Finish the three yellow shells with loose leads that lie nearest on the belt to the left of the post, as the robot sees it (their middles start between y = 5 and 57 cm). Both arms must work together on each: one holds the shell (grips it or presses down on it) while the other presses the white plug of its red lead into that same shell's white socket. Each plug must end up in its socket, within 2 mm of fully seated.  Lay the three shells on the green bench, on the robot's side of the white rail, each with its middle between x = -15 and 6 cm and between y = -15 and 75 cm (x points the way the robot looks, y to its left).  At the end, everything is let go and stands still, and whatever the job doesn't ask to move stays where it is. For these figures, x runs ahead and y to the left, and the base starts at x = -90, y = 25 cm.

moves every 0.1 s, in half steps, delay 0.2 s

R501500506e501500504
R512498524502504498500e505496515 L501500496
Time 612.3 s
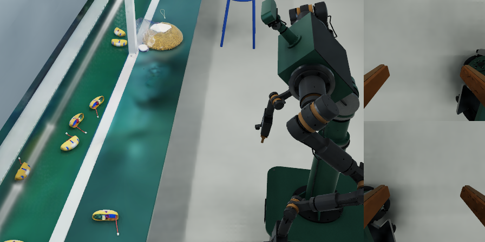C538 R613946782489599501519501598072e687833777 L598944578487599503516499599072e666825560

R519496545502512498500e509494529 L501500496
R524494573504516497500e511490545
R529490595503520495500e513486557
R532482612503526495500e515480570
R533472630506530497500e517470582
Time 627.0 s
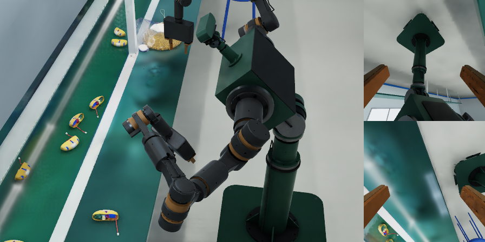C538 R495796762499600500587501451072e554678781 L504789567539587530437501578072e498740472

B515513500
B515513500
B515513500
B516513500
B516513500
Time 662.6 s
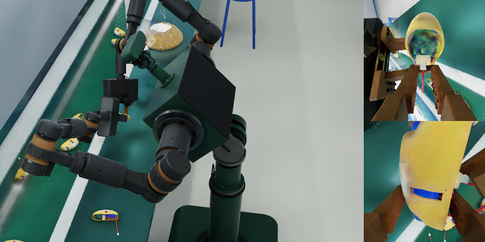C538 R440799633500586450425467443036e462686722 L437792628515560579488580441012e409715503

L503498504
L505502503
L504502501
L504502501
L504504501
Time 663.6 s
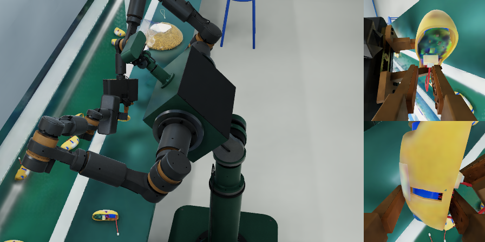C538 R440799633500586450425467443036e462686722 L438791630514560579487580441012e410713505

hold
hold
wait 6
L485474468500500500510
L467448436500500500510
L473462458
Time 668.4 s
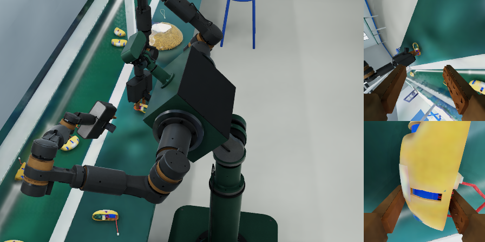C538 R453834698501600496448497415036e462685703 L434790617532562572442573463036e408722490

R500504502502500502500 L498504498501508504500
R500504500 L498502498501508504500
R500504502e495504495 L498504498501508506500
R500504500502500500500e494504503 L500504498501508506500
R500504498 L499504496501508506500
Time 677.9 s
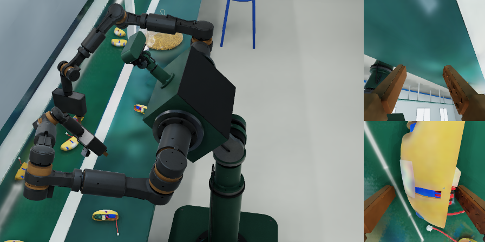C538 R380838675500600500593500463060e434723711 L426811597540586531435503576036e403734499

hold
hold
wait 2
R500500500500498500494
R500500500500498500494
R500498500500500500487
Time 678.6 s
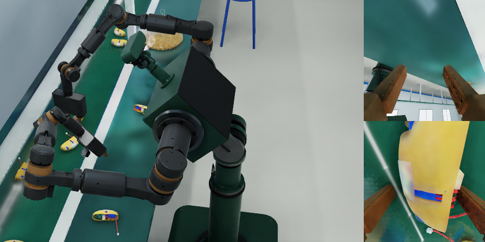C538 R380838675500600500593500463059e434724711 L426812597539587530437502578036e402734499

R500498500500500500487
R498500500500500500487
R500500500500500500487
R500500500500500500487
R498500500500500502487
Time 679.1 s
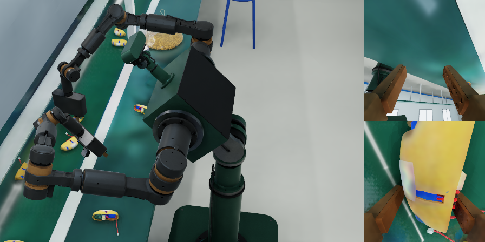C538 R380838675500600500593500463039e434724711 L426812597539587530437502578036e402734499

R500500500500500500494
R500498500500500500494
R500500500500500500494
R500500500500500500504
hold
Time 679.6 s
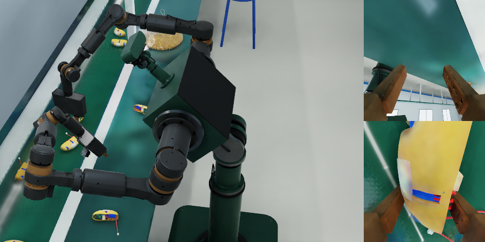C538 R380838675500600500593500463037e434723711 L426812597539587530437502578036e402734499

hold
R500454500
R500412500
R512408486500516502500
R531424477500534502500
R540430471500536500500
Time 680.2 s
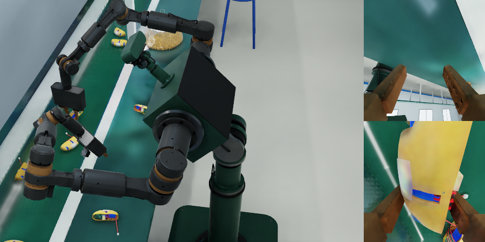C538 R381828675500600500592500461037e437717711 L426812597539587530437502578036e402734499

R540432473500536500500
R540432471500538502500
R538430472502538502500
R522458484502520500500
R503488495
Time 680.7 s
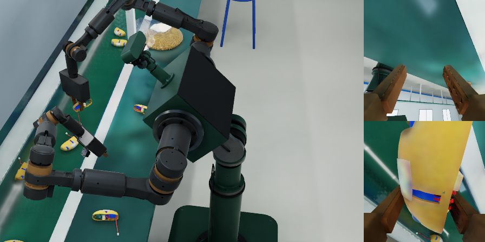C538 R392809667500600500572500431037e445701707 L426812597539587530437502578036e402734499

hold
hold
hold
hold
R502500500e502498502
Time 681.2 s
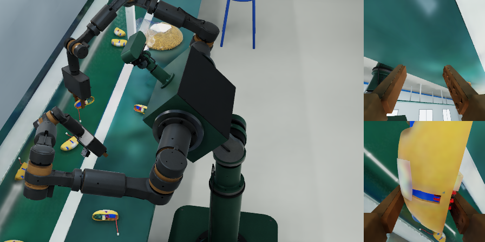C538 R393806665500600500568500427037e448698705 L426812597539587530437502578036e402734499

R505502495498504500500e503498504
R509506491496510501500e501498506
R516508485496514501500e501498508
R521510480494518499500e501500508
R525512478491520497500e502500510
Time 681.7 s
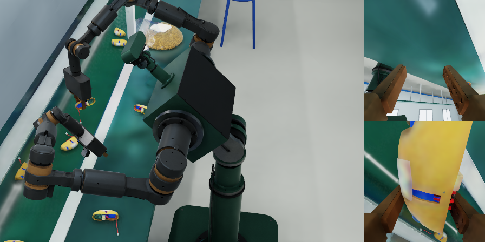C538 R395807664500600499565499424037e448698706 L426812597539587530437502578036e402734499

R528512475491524497500e502500512
R534512470491528497500e502500514
R539512467489530496500e502500514
R543512465489530494500e502500514
R547510462489532492500e503500516
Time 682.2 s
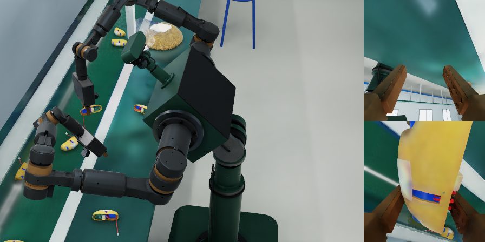C538 R402810657501600491545491411037e448697709 L426812597539587530437502578036e402734499

R550506459487534492500e503500516
R554504461486536490500e503498518
R556502461488536488500e503500518
R558500458488534486500e503500516
R560496458486534486500e503500516
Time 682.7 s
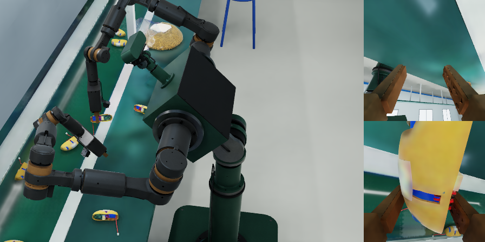C538 R415812646504597478512478403037e449697713 L426812597539587530437502578036e402734499

R559494462487534484500e503498518
R559492464487532484500e503500516
R557490466489530484500e503500516
R558488470489528482500e503500516
R554486471489526484500e504500514
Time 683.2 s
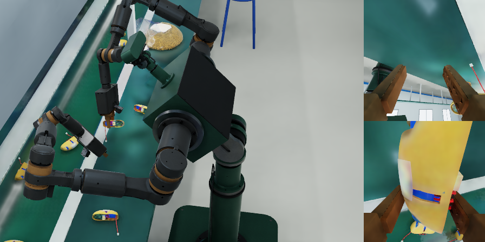C538 R430810636508593465477467408037e450697717 L426812597539587530437502578036e402734499

R549486476492524485500e504500512
R543488479494520485500e502500510
R538488482494516487500e501500508
R530490485494512489500e501500506
R523494490497510492500e501500504
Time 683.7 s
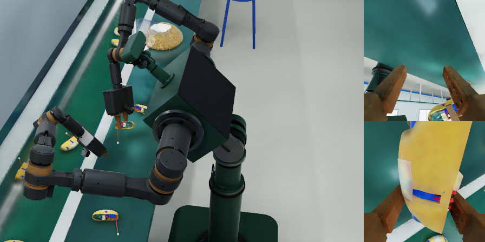C538 R443807629513588455452465419037e450697721 L426812597539587530437502578036e402734499

R512496496499506496500e501500504
R506498499e500500502
hold
hold
hold
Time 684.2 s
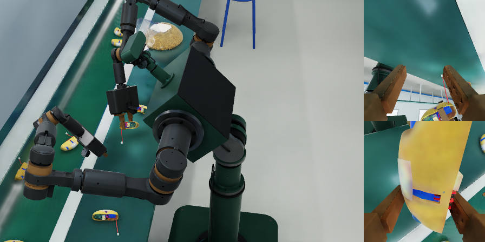C538 R447806627514587452446466423037e451697722 L426812597539587530437502578036e402734501

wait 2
L505506515e499500516
L519518554e497504557
L537530593e498510600
L554540613e503514623
L559538604e510516616
L543526570e510512579
L521512527e505506534
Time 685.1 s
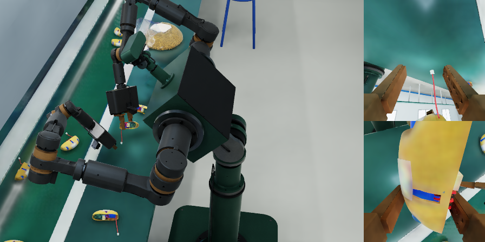C538 R446806627514587452446466423037e450697721 L434818617539587531437501578036e403736517

L505502505
hold
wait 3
L500502502498488502494
L503502504498478502494
L504502501498480502487
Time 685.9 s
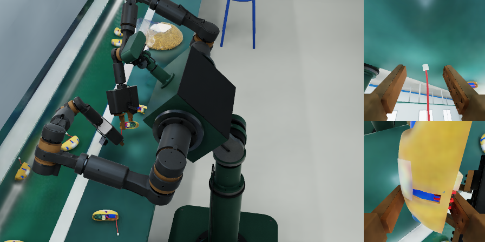C538 R447806627514587452446466423037e451697722 L438820623538587531436501577035e404737527

L502502502498482502488
L502502502500482502494
L502500502500482502500
L500500502498484500500
L500502502498486500500
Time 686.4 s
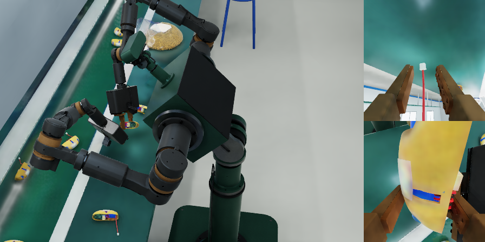C538 R447806627514587452446466423037e451697722 L439821625531588537422501563021e405731526

L502502502500484502500
L504502501500482502500
L502502502498484500500
L500502502498484500500
L502502502498484502500
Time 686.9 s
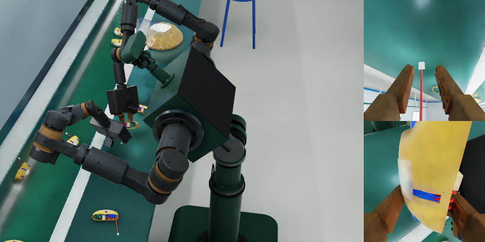C538 R447806627514587452446466423037e451697722 L439821625524588541413501549021e407724527

L502502502498484502500
L502500502500484502500
L502500500500492502500
hold
hold
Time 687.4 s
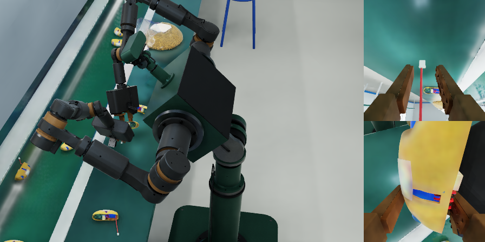C538 R447806627514587452446466423037e451697722 L440821626517589543407500536021e411717530

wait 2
L498500500500500500495
L500500500500500500495
L500500500500500500495
L500500500500500500495
L500500500500498500495
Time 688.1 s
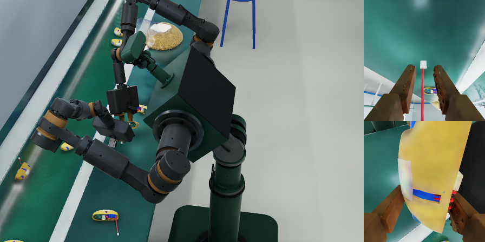C538 R447806627514587452446466423037e451697722 L440821626516589543407500536017e411717531

L500500500500500500495
L500500500500500500495
L500500500500500498495
L500500500500500500495
L500502500500500500495
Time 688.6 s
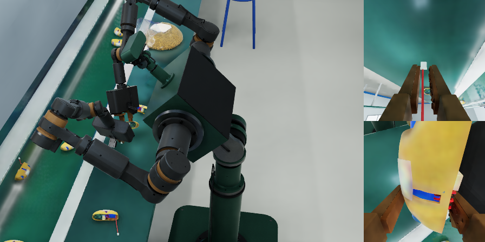C538 R447806627514587452446466423037e451697722 L440822626517589543407500536007e411717531

hold
hold
L500500500500500500508
hold
hold
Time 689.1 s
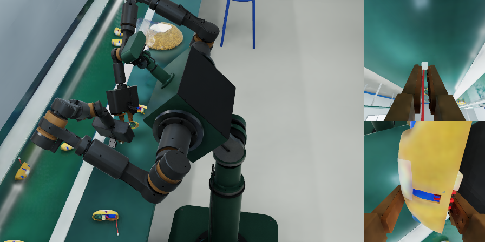C538 R447806627514587452446466423037e451697722 L440822626517589543407500536005e411717531

hold
hold
R498498502500502500500 L497488496502486489500
R496496503500506500500 L493478493505474479500
R494496503500508500500 L489476492506470477500
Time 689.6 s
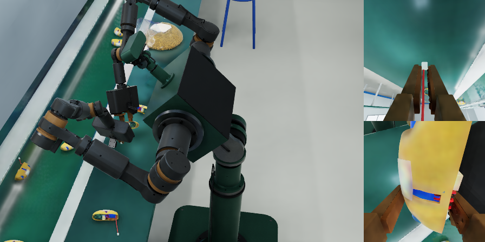C538 R447806627514587452446466423037e451697722 L440821626517589543406501534005e411717530

R493494505500506500500 L489476492506470477500
R495494505500506500500 L490474489504470477500
R495496505500508500500 L490476489504470475500
R495496505500508500500 L489476492506470477500
R495496505500506500500 L489476494506470477500
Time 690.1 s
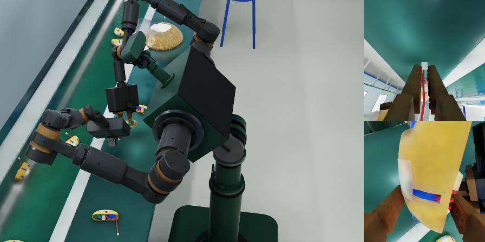C538 R445804628511586451441466427037e453695722 L437815624522582553403521508005e408719519

R493496505500506500500 L491476495504470475500
R493496505500508500500 L491476495504470475500
R495494505500508500500 L493474497504470477500
R495494505500506500500 L493476497502470477500
R495496505500506500500 L491476497502472477500
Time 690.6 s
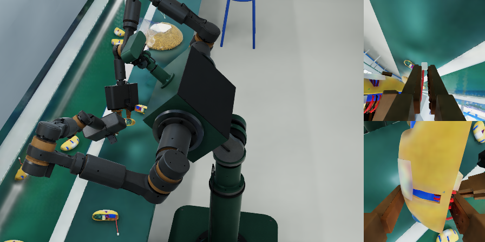C538 R444803629508586450436466431037e455692723 L435808623524574563411543483005e406721508

R493496505500508500500 L492476499502472475500
R493496505500508500500 L494474501502470475500
R495496505500506500500 L496476501502470477500
R498496502 L498486498502484488500
R496496503500504500500 L500488502502486488500
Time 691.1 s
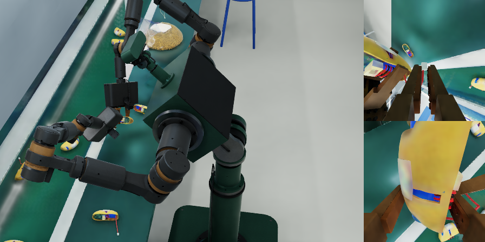C538 R442802630505586450432466435037e457690723 L434801623521567571431562462005e407720503

R495498505500506500500 L501482504501478484500
R497498505 L500484502500482486500
R498498502502502500500 L501486504500484488500
R496498503500504500500 L503488506500484486500
R496498503 L503488506500486488500
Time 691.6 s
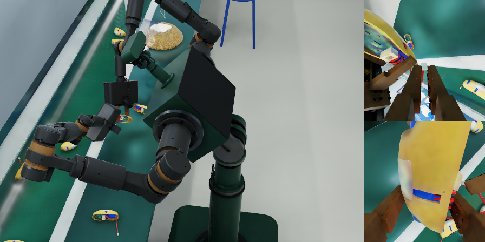C538 R441801631503586449430466438037e459689723 L434797624517564575448570452005e408717501

R496498503500504500500 L501488504500486490500
L503490504500488490500
R498498502 L503490504501490492500
R498498502500502500500 L503492504501490492500
L502492502499490492500
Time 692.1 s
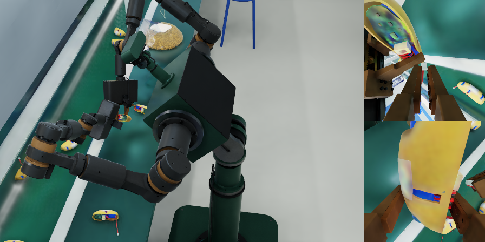C538 R440800632501586449428466440037e460688723 L434794625514562577462575446005e409715501

R498500502500504500500 L502494502499492494500
R498500502 L501494504501492494500
R498498500 L500496502501494496500
L500496502499496496500
R498500500 L502496502499494494500
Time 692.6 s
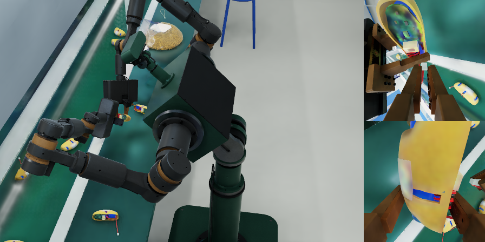C538 R440800632500586449427466441037e461687723 L434793626511561578471577444005e410713502

R498500502 L500496502499494496500
R498500502500504500500 L500496502499496496500
L500494502501496496500
R498498502 L500496502501494496500
L502496502499494496500
